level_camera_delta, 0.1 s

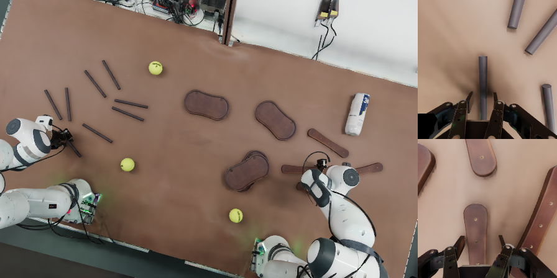R 561 1409 -95, 0 100 -1, -5 -1 -100, 62. L -727 1419 65, 12 98 -13, 76 0 65, 36. Camera 1436, 1 100 6, 100 -1 0

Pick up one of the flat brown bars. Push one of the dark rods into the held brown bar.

R504512509501499500499 L500500500500500500499
